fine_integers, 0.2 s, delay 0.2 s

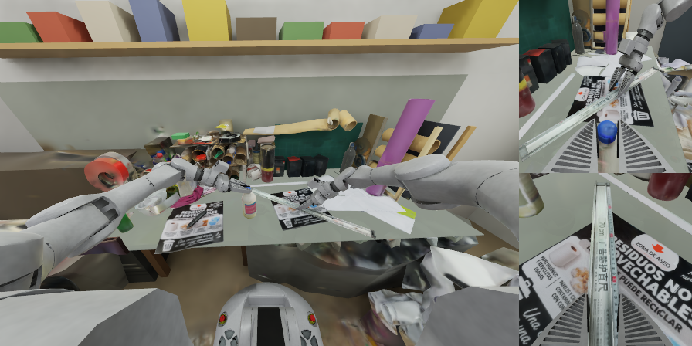R 535 -214 24, 31 51 -80, 85 -52 0, 43. L 490 93 189, 23 -83 -50, -96 -27 0, 29. Base. Camera -122 25 651, 86 1 -51, 0 -100 -2
53549,-21375,2371,-23710,-13301,-7868,4282,49046,9290,18919,18342,-13816,10530,2871,0,0,0

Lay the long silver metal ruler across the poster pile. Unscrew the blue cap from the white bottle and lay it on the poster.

53551,-21649,2408,-23729,-13290,-7835,0,49201,9281,19007,18353,-13848,10571,0,-8,-4,-2
